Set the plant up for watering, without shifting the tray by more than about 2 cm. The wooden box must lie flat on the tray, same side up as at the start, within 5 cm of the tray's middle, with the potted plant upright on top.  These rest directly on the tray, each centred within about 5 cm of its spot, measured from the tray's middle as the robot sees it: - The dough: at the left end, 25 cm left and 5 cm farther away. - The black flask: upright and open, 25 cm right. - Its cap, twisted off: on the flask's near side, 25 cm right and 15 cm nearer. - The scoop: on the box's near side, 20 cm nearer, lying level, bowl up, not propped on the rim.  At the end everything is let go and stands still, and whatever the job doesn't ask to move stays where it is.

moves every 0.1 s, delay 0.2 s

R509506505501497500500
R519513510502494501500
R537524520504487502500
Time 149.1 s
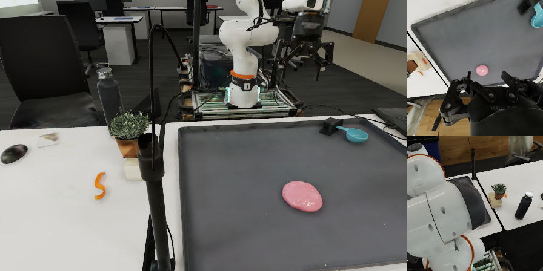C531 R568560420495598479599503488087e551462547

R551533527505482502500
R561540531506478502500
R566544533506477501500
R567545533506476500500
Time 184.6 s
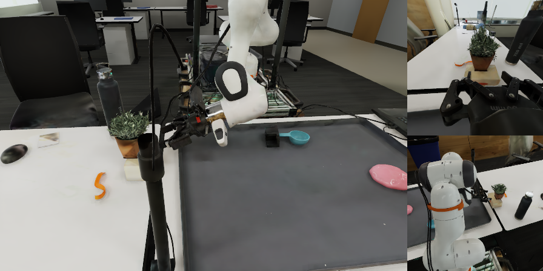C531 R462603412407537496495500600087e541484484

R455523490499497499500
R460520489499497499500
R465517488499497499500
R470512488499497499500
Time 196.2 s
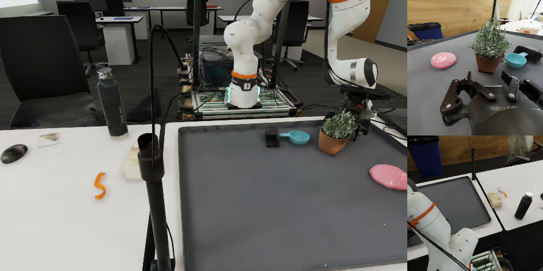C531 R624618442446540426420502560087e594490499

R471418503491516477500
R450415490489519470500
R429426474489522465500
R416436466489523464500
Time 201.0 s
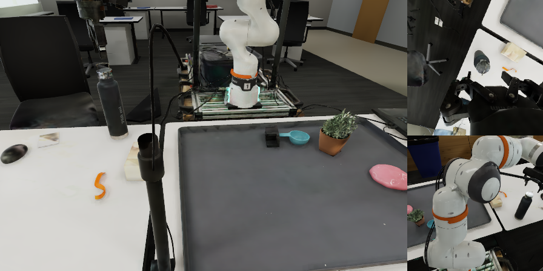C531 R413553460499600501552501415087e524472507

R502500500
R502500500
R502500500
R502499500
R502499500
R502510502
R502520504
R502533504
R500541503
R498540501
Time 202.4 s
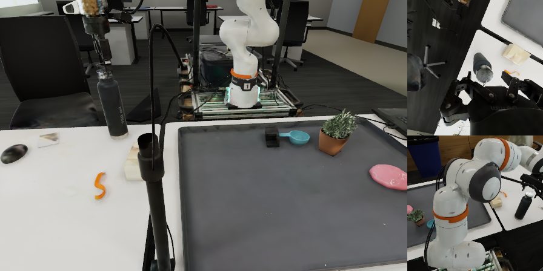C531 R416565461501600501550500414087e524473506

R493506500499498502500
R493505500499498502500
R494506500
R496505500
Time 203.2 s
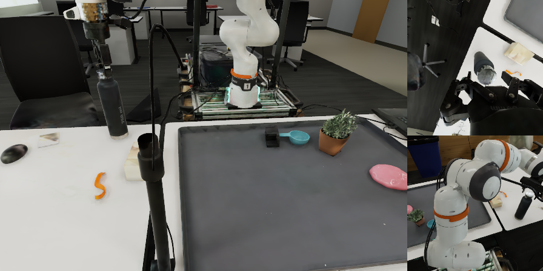C531 R414568461500600500552500414087e523474505

R500499500500500500460
R500499500500500500460
R500499500500500500460
R500499500500500500460
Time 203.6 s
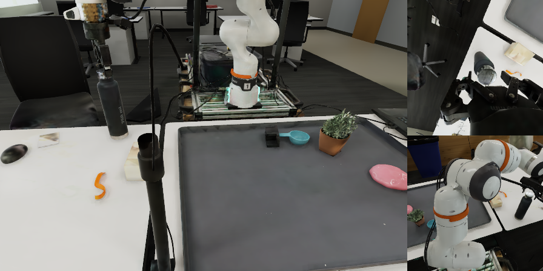C531 R414568461500600500552500414079e523474505

R500499500500500500460
R500499500500500500460
R500499500500500500460
R500499500500500500460
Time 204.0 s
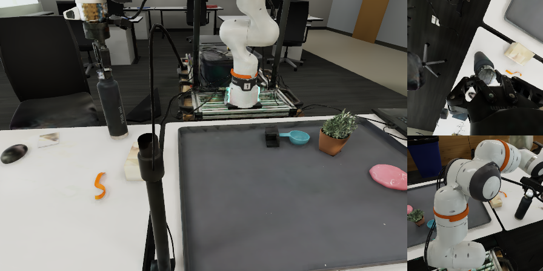C531 R414568461500600500552500414051e523474505

R500499500500500500460
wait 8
R502486499
R503474498
R516465490
R531459483
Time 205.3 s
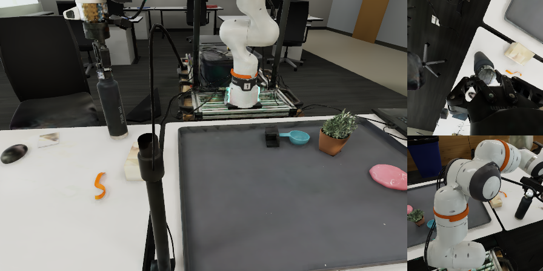C531 R414567461499600500552500415051e523473505

R552458472
R567460464
R578465460
R583470460
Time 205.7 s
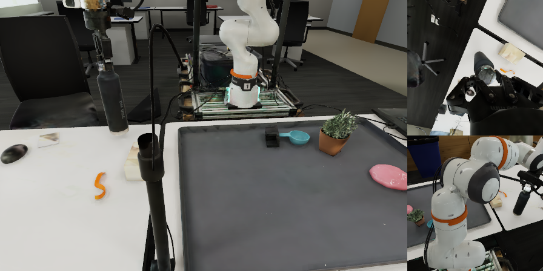C531 R420558454499600499553500415051e527471509

R585476461
R584479463
R583484464
R581487464
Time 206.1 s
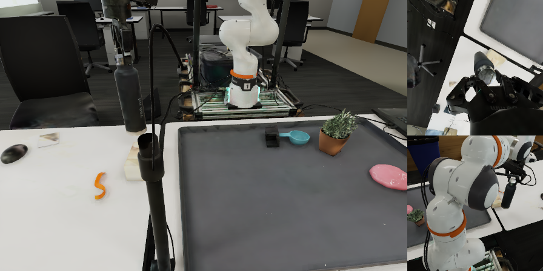C531 R442550438499600499553499415051e532466518

R580491464
R578495464
R577499464502502501490
R576503464502502502490
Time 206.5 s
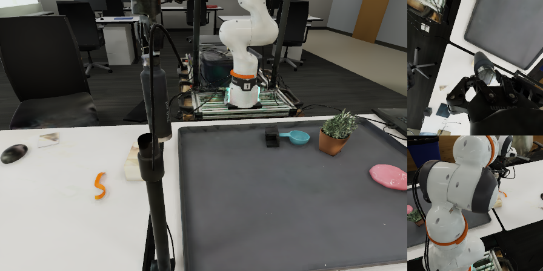C531 R467547424501600498553498415051e536465522

R574507463502502502490
R572510462502502502490
R569516459501502503490
R567521455501503503490
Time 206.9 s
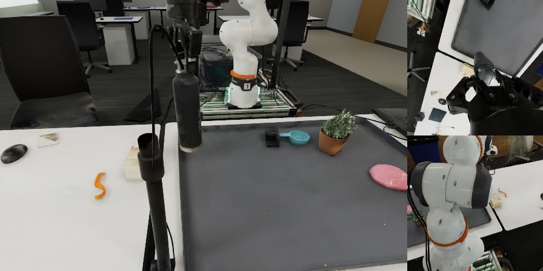C531 R491548411502600499554498416051e539465521

R560523457500503502490
R553523459500503501490
R536524468500503501490
R522526477500503501490
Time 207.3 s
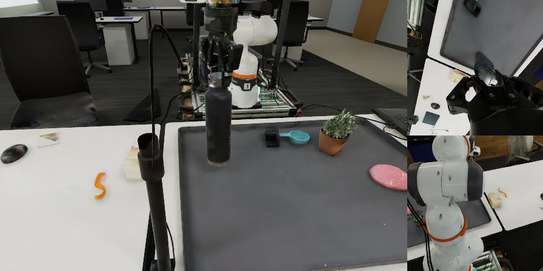C531 R512555400501600500554499416051e543466515

R509518485500503501490
R503509491500503501490
R502501494
R502496495
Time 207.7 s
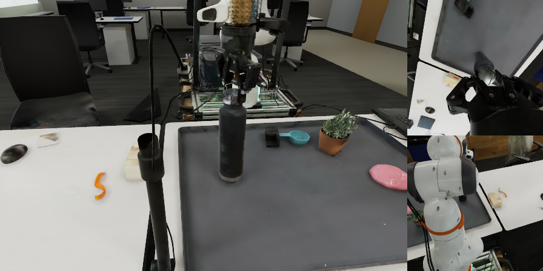C531 R519563394500600501554500416051e545468509

R502495495
R502495495
R502497496
R502498498
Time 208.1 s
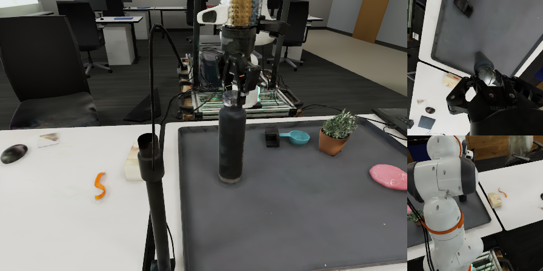C531 R519563394500600500553500415051e546468508

R502500499
hold
hold
hold
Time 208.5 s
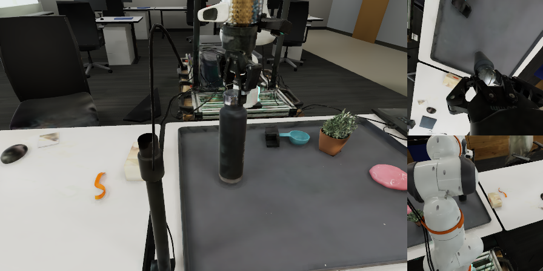C531 R520562393500600500552500414051e546468508

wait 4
R499505500
R499510500
R499513501
R499515501
R499516501
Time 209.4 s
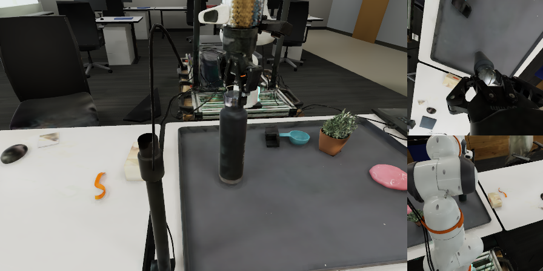C531 R520563393500600501552501414051e546468507

R500517503
R500513504
R500514504
R500514504
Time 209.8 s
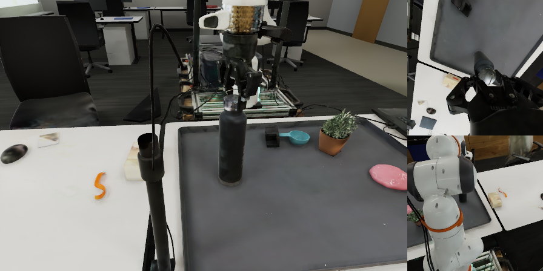C531 R520566392499600501551501414051e546469506

R500514504
R501514504499490499490
R501514504499481499490
R501514505499464499490
R502514505499452499490
R503513506500442499490
R504514506500437499490
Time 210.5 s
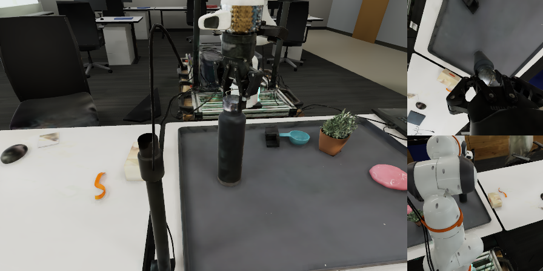C531 R519566392499600500568501427051e546469506

R504514506500435500490
R503514506500434500490
R502514507501434500490
R501514508501434500490
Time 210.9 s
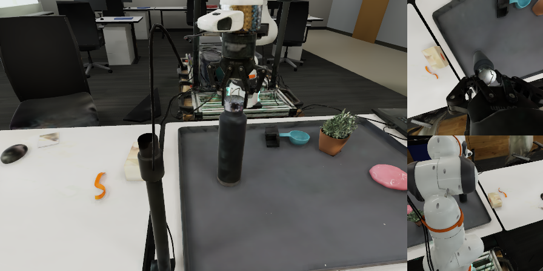C531 R520565391500600499598500479051e545469506

R501514508501435500490
R501514507501436501490
R501514507501448501490
R500514507501458501490
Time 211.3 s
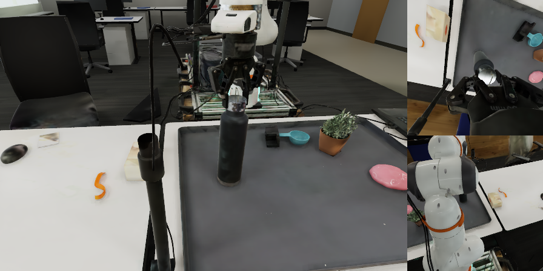C531 R520565392501600499590500543051e545469506

R499514507501473501490
R499514507501484501490
R499508506501491501490
R499502505501494501490
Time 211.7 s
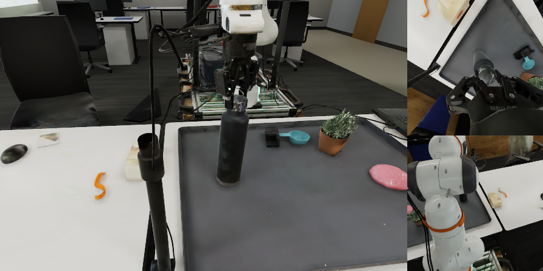C531 R520565392501600499568500574051e545469506

R500493504501495501490
R499484504501496501490
R499474504501497501490
R498466505502497501490
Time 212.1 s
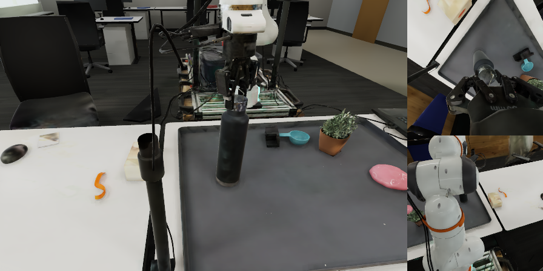C531 R521565392501600498565500576051e545469507

R498472506502497501490
R497481507502497501490
R496490508502497502490
R496496509503497502490
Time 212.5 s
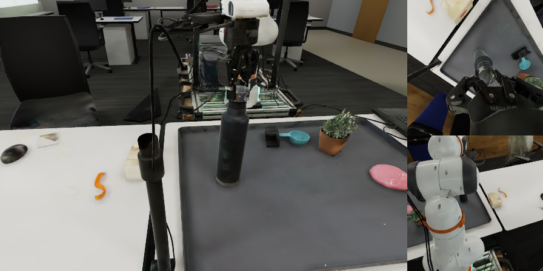C531 R521558391502600498565501576051e544468507

R496497509503497502490
R496497509503497502490
R496497507502498501490
R498497505
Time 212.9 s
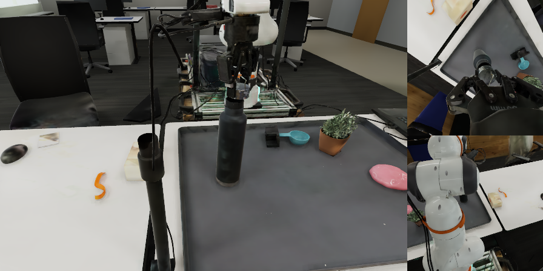C531 R521557391501600499564500577051e544468508

R499497503
R500498501
hold
hold
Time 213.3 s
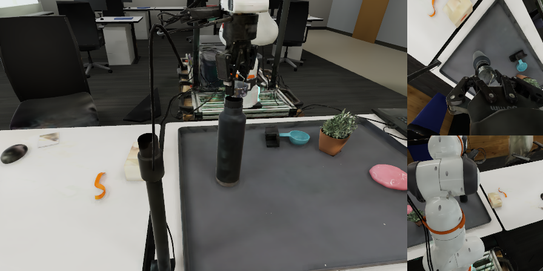C531 R520556393501600500563500578051e544468508

hold
hold
hold
hold
hold
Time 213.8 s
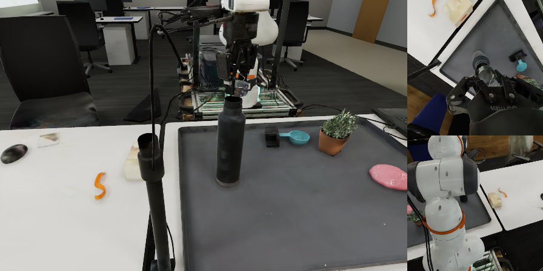C531 R520556393501600500563500578051e544468509

hold
hold
hold
hold
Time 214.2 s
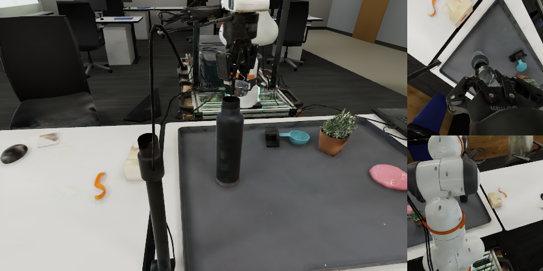C531 R520556393501600500563500578051e544468509

hold
R498500515500506500490
R497500531500512500490
R496500547500518500490
R497500558499521500490
R498512556498523500490
R500526551497524500490
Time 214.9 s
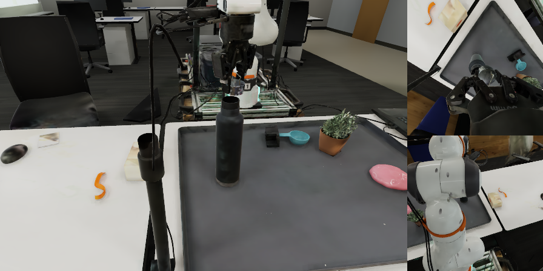C531 R518557399500600502570498571051e544466513

R500552546496529501490
R499573544496534501490
R499587543497537501490
R499592543497538501490
